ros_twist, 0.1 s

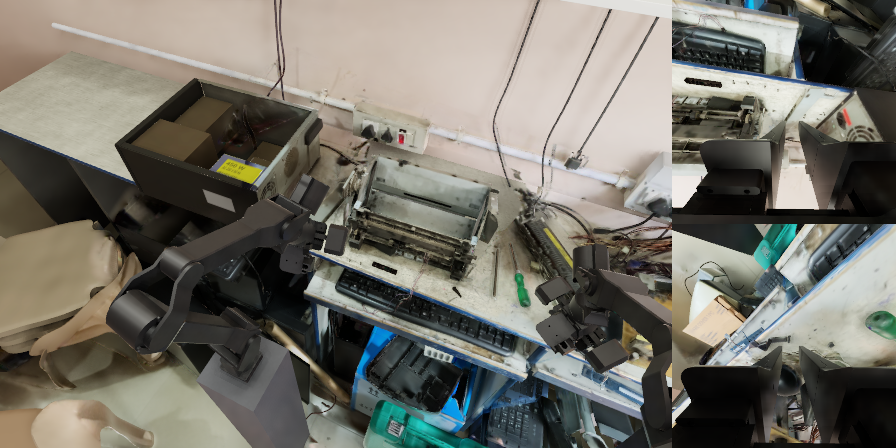R 339 -292 44, 21 -19 -96, 69 73 1, 18. L 287 291 122, 56 10 -82, -16 99 1, 15. Camera -191 -3 844, 57 27 -78, 43 -90 -1

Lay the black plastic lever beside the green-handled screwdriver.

right_twist: {linear: {x: 0.016, y: -0.019, z: -0.047}, angular: {x: -0.01, y: 0.05, z: 0.04}}
right_gripper: {position: 0.016}
left_twist: {linear: {x: 0.000, y: 0.000, z: 0.000}, angular: {x: 0.00, y: 0.00, z: 0.00}}
left_gripper: {position: 0.016}
